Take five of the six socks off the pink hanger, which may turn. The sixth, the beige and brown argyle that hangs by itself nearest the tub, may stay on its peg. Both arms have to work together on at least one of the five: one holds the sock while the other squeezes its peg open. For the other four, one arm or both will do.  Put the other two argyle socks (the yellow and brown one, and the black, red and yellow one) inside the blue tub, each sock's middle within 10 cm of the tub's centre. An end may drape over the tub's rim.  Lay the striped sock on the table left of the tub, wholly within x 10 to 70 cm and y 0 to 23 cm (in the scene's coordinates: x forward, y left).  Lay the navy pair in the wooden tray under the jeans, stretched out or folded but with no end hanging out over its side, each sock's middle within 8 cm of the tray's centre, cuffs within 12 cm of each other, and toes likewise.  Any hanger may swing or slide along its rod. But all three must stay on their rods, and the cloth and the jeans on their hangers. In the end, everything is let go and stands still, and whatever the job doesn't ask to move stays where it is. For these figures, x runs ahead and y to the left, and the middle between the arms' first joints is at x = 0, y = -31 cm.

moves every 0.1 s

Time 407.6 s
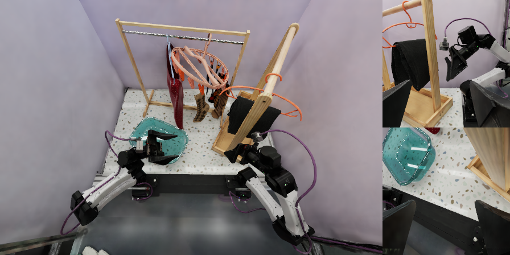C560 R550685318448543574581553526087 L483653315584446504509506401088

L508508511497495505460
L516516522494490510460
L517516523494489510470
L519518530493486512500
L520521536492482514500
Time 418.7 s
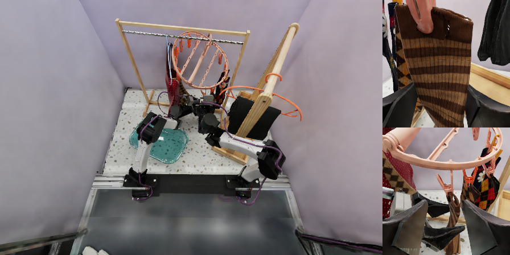C560 R516663384501486599600500499052 L526691400591465524525498403063

hold
hold
hold
hold
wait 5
R501505513500500496500
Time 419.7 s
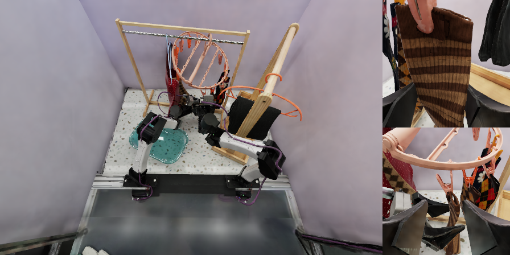C560 R516663384501486599600500499052 L526691400590465525526498403063

R501509525500500493500
R501509525500500493500
R501507525500499494500
R499500521501498495500
R499495522502498496500
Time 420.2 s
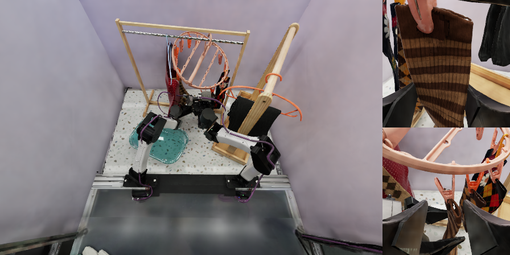C560 R516666394500487599600494499052 L526691400590465525526498403063

R500497517501499496500
R500499514500499496500
R500499511
R501498512
R501500511
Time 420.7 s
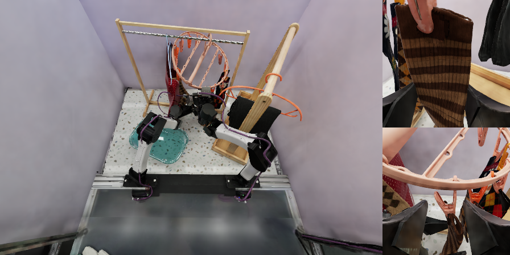C560 R516665399499486599600493500052 L526691400590465525526498403063

R501501510
R501501510
R502501510
R502501508
R502502505499500498460
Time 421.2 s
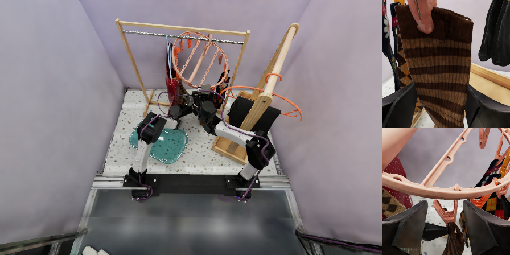C560 R516665402499486599600493500052 L526691400590465525526498403063

R501502502499500498460
R501501501500500499460
R500502500500500498483
R500502500499500498484
R500502500499500498485
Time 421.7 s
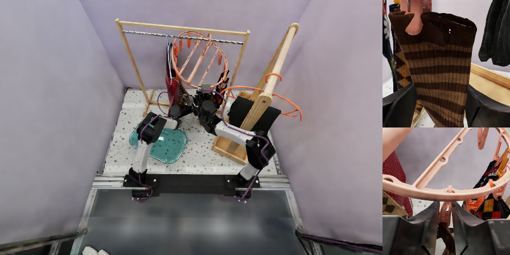C560 R516664403499487599600493500016 L526691400590465525526498403063

R500502500500500498485
R500502500
R500502500
R500502500
R500502500
R500502500
R500502500
R499502500
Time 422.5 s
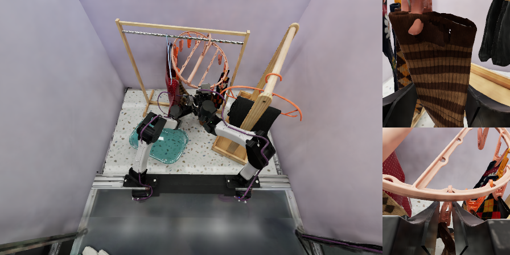C560 R517664403500486599600492499016 L526690400590465525526498403063

R499502500
R499502500
R499502500
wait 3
L498507497499500503490
L496514495498500506490
L494521492497500509490
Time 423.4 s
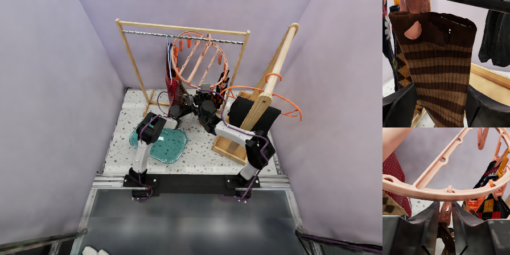C560 R517664403500486599600491499016 L526690400590465525526499403063

L493529490495500511490
R500502500499500500536 L494529493495500510490
R500502500499500500536 L496525496496500508490
R500502500499500500533 L497520498496500505490
R502501499 L497518498497500504490
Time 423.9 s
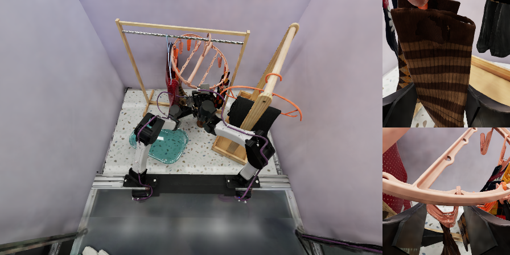C560 R516665403498487599600490501051 L525693398593472525526499403063

R503499499 L497516498497500503490
R503499499 L497515498497500503490
R503499499 L497513498497501503490
R503498499 L498509499
R503497499 L499505500
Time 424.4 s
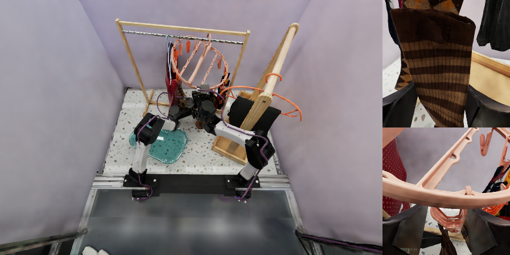C560 R516666403498488599599489501051 L524696398593475526526498403063

R503499486 L492499487504497504490
R502501473 L486494475509494507490
R503499470 L485491473510493507490
R501489464503500504500 L484478474515492507490
R503483462505500505500 L484479474516490508490
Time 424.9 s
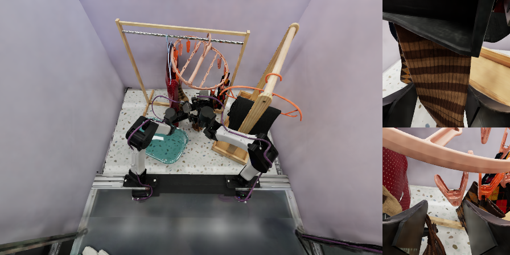C560 R516670395497491600599488502051 L517694389594480529531509405063

R505485468505501505500 L488491475512491509490
R507481466505500505500 L488483481510491509490
R510477466504500505500 L487475489508490509490
R512477463504499505500 L484473493505490509490
R513472462504498505500 L484469495503490508490
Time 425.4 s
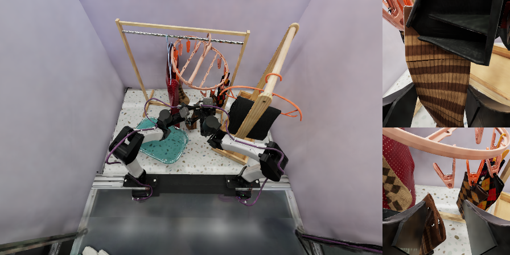C560 R517665381495487599600493504052 L510681381592484535538525411063

R515474464503498504500 L485471499500490509490
R515478466501498502500 L485474502498490509490
R510487476 L490483505497492508490
R509488475500498499500 L489477505498492507490
R509490473499497499500 L487475504497491507490
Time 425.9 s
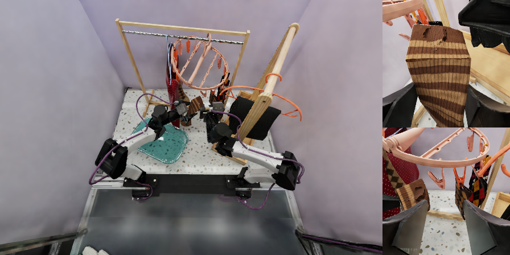C560 R522656370494483598600501506052 L504670379590490541543530415063

R509488467499496499500 L484468503497490507490
R509487475 L487471503499492505490
R506493487 L482478496496491505490
R502503497499501496500 L476490491492489506490
R497507501499500494500 L469491486489486506490
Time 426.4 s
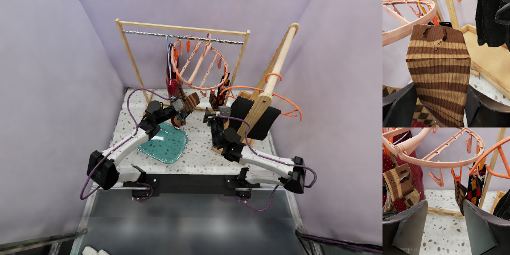C560 R525651362492482598600504509052 L496660375586498551549530418063

R497506500499500495500 L476488490492489504490
R497504500499499496500 L474488489492488503490
R497503500499499496500 L473494488490488503490
R498502500 L468498483487486504490
R498500500 L475495487490489502490
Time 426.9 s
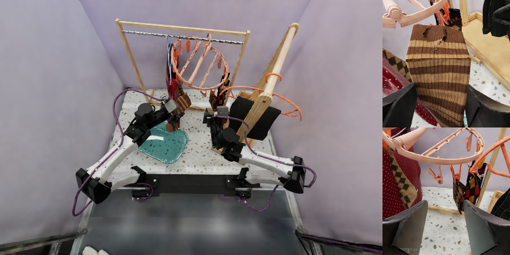C560 R525653362491484598600499509052 L484656367579506562558527423063

R498499500 L472492488490487501490
R498498500 L469496490488486501490
R498498499 L464498488486484502490
R498498499 L457495492486483500490
R499498500 L453496497487482499490
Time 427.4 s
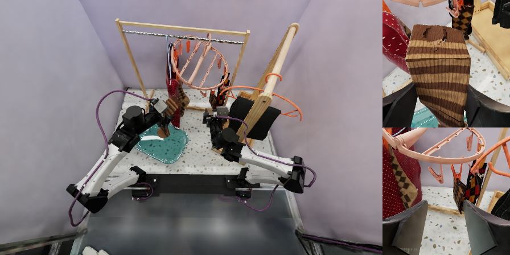C560 R524653362490484598600498509052 L471653361568515572569521431063

R500498500 L454501501486482499490
R500498500 L456506504486483498490
R501498500 L458505506487484497490
R501498500 L457504508488485496490
R501498500 L459501507489486496490
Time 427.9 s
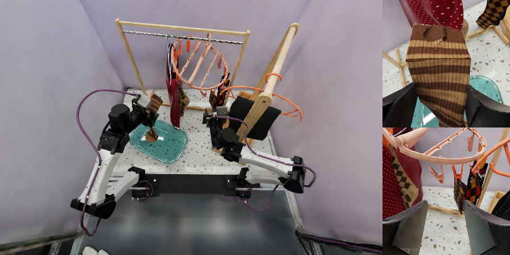C560 R524653362490484598599498510052 L451655363549525584584514447063

R501498500 L461499506490488495490
R501498500 L464499506490489495490
R501498500 L464501508489489495490
R501498500 L464501508489490495490
R501498500 L464503510489490495490
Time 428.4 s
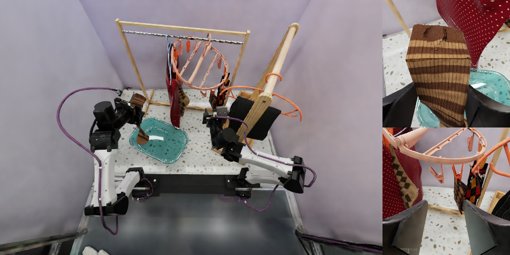C560 R524653362490484598599498510052 L430654363529533590595505468063

R501498500 L462505512489490496490
L463505513490490496490
R501498500 L461505514491490497490
L475503512494494498490
L474505514494494498490
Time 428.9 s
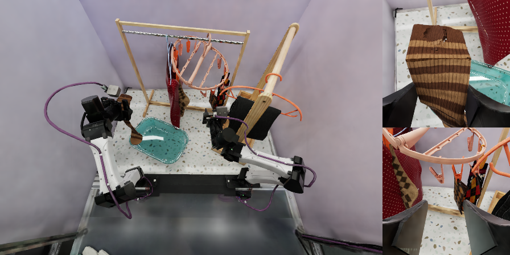C560 R524653362490484598599498510052 L414658366514544589599499485063

L472504515495493499490
L462504519494490499490
L468505518495492499490
L467508519495492500490
L465509519494490501490
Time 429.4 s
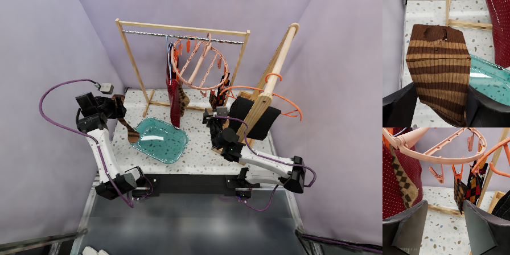C560 R524653362490484598599498510052 L403662370505550586600497496063

L457510521494487501490
L465508519495490501490
L470518518494491501490
L474524518495493501490
L473532521494493501490
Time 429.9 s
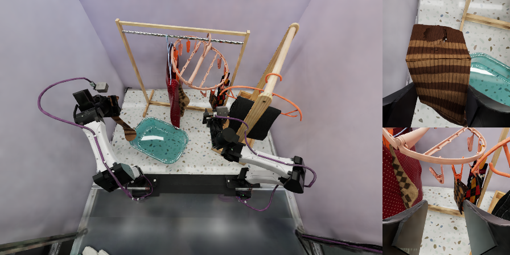C560 R524653362490484598599499510052 L393668373496557582600497507063

L477528519495494500490
L481534520494496500490
L485536521495497500490
L486543523494497500490
L488536522495498500490
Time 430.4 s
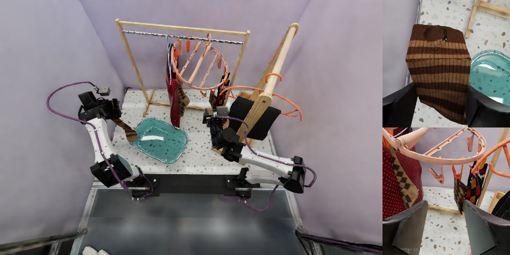C560 R524652362490484598599499510052 L388682376493565575599497512063

L489535526495499501490
L493533531495500501490
L495540535494501500490
L496535529495500500490
L495536528494500500490
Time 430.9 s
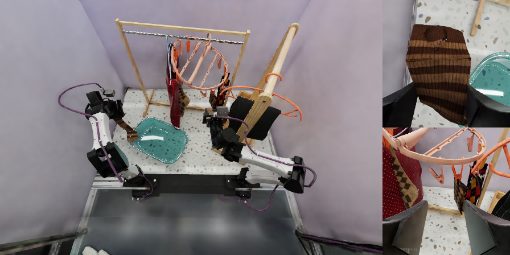C560 R524652362490484598599499510052 L387693382494571570599498511063

L496535530494500500490
L496540536493500500490
L497533531494500500490
L495528532495499501490
L494523535497499501490
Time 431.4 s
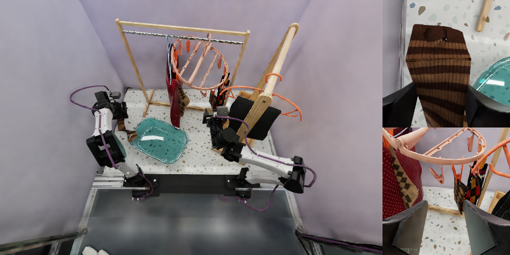C560 R524652362490484598599499510052 L386708388496580560599498510063

L494524539497499501490
L496534540494500500490
L497537539492500500490
L498530534494500500490
L498531533493500500490
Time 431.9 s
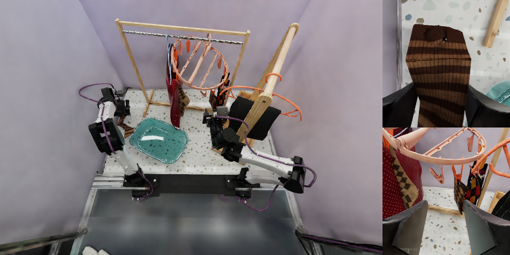C560 R524652362490484598599499510052 L384719400496584554600499509063

L500534532491499499490
L500530530492499499490
L502536528490499499490
L504536521489500498490
L503533523490500499490
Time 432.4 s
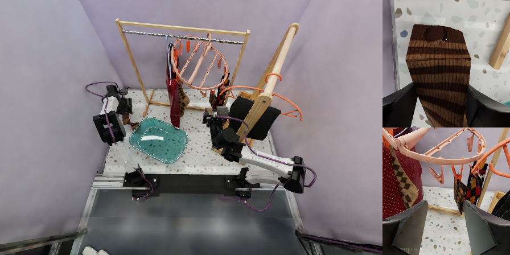C560 R524652362490484598599499510052 L383729410497589546600499508063

L504527516492499499490
L505526511492499499490
L505523510492499499490
L504522513493499499490
L505524511493499498490
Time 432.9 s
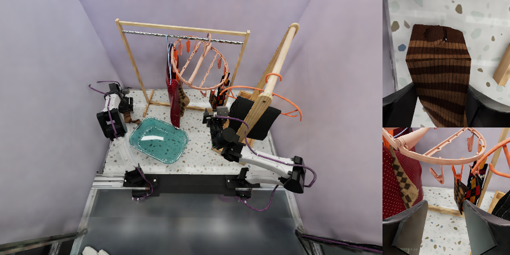C560 R524652362490484598599499510052 L382734415497591541600500508063

L507524507493499498490
L507522506493500498490
L507520507494500499490
L507519507494500499490
L508520506494500499490
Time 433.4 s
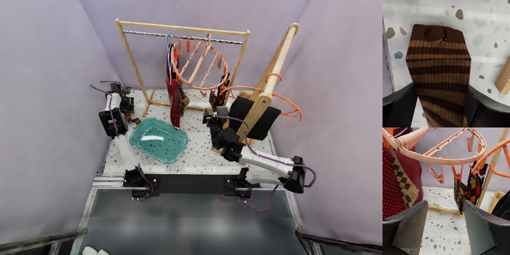C560 R524652362490484598599499510052 L382737417498593538600499507063

L507518504495499499525
L507517502496499499525
L507515501496499499524
L507514502497499499500
L507514502497499499500
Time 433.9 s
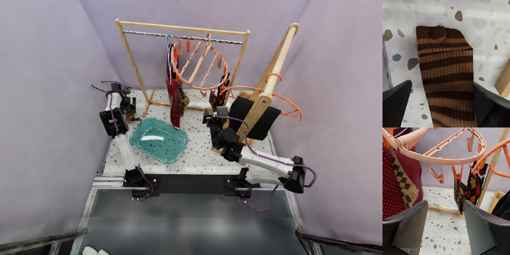C560 R524652362490484598599499510052 L382738418499593537600499507087

L507514502497499499500
L507513502497500499500
L505509501
L502503500
L499498500
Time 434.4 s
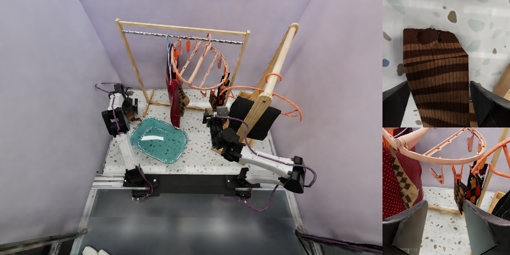C560 R524652362490484598599499510052 L384743418500594534600498507087

L498497501
L498497501
L498498500
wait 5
L500477493503501501500
L501454488506502501500
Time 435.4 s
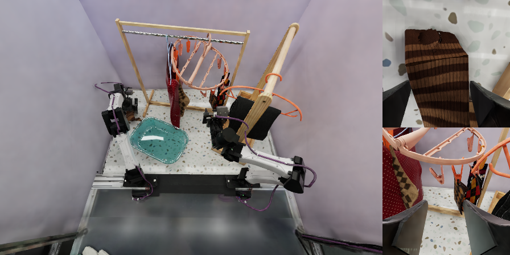C560 R524652362490484598599499510052 L384742417500594533600498507087

L504433480510503501500
L505412479515505502500
L503427486514504502500
L509448483513506500500
L517473476509508499500
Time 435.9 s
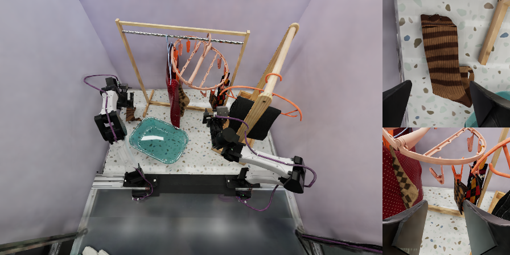C560 R524652362490484598599499510052 L386718410498589545600500504087

L524485467508510497500
L518481479510509499500
L518469486515509500500
L519467487517510500500
L524471478516511499500
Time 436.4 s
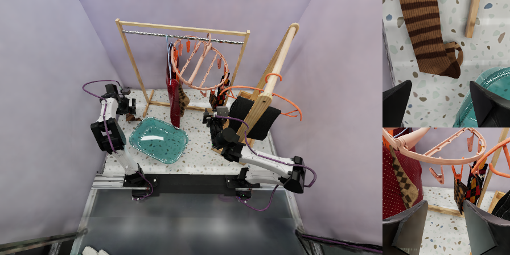C560 R524652362490484598599499510052 L394714397504587549600497496087

L520476484514510499500
L522475485515510500500
L524477485515511499500
L529479476514512499500
L524479484513511499500
